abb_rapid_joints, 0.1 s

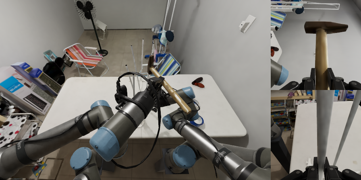R joints -63 -66 -141 -27 133 -43, 309 -94 287, 9 81 -58, 99 -11 0, 12. L joints -150 -67 -113 -6 112 -96, 210 -125 645, 80 -59 -8, 10 0 100, 24. Camera -93 -22 970, 63 0 -78, -1 -100 -1
T_ROB_R: MoveAbsJ [-62.7,-65.7,-141.3,-27.5,132.5,-43.3], vmax, fine, tool0;
T_ROB_R: g_MoveTo 11.9;
T_ROB_L: MoveAbsJ [-150.3,-66.8,-113.3,-5.7,112.4,-95.9], vmax, fine, tool0;
T_ROB_L: g_MoveTo 24.2;

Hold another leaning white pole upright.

T_ROB_R: MoveAbsJ [-62.2,-65.9,-140.6,-28.4,132.0,-43.0], vmax, fine, tool0;
T_ROB_R: g_MoveTo 10.8;
T_ROB_L: g_MoveTo 0.1;
